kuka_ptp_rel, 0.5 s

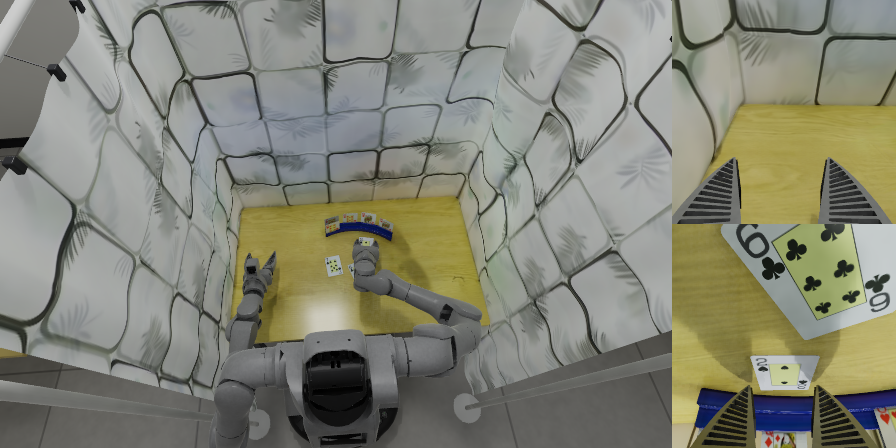R joints -49 -44 -59 -116 -100 12 74, 553 -148 25, 72 -13 -68, 18 98 0, 64. L joints 104 16 -6 -140 -24 45 12, 493 273 101, 86 0 -50, 1 -100 1, 89. Camera -147 -12 1447, 49 -1 -87, -6 -100 -3

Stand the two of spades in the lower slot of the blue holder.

R: PTP_REL {A1 -2.87, A2 1.11, A3 1.88, A4 -0.04, A5 -2.04, A6 1.07, A7 0.00}
R: GRIP(57.9)
L: GRIP(90.0)
